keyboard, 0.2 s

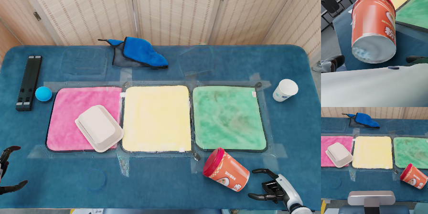R 305 803 65, -90 31 29, 42 50 76, 96, tips -6 75 142, -13 159 145, -20 83 87, -35 85 76, -54 85 73. L -432 664 106, 44 76 48, -13 -48 87, 94, tips 5 73 143, 15 156 148, 23 82 86, 33 89 71, 50 88 64. Camera 850, -2 91 41, 100 2 0

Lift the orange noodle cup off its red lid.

R> a9 f1 w5
